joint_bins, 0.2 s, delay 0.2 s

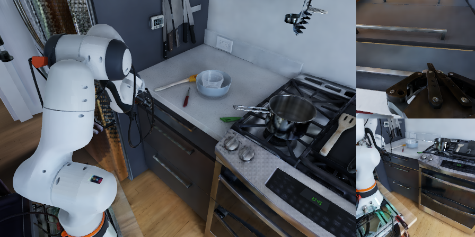R joints 47 31 6 -113 -76 149 102, 442 504 -84, 59 3 -81, -21 97 -12, 0. Camera 77 -434 720, 37 65 -66, 87 -49 -1

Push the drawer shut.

128 128 128 128 128 129 128 1
